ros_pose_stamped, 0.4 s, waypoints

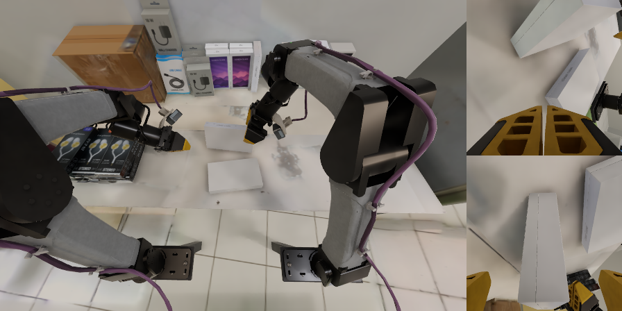R 380 -38 98, -24 50 -83, -93 12 34, 88. L 324 163 91, 1 -79 -61, -28 -59 76, 0. Camera 84 3 525, 43 2 -90, 1 -100 -2
right_pose: {position: {x: 0.3802, y: -0.0380, z: 0.0982}, orientation: {x: -0.602, y: 0.745, z: 0.280, w: 0.068}}
right_gripper: {position: 0.0881}
left_pose: {position: {x: 0.3244, y: 0.1627, z: 0.0910}, orientation: {x: 0.889, y: -0.126, z: 0.067, w: 0.436}}
left_gripper: {position: 0.0000}

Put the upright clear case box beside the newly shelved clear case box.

right_pose: {position: {x: 0.3789, y: -0.0391, z: 0.0959}, orientation: {x: -0.601, y: 0.746, z: 0.280, w: 0.064}}
right_gripper: {position: 0.0875}
left_pose: {position: {x: 0.3245, y: 0.1627, z: 0.0910}, orientation: {x: 0.889, y: -0.127, z: 0.068, w: 0.435}}
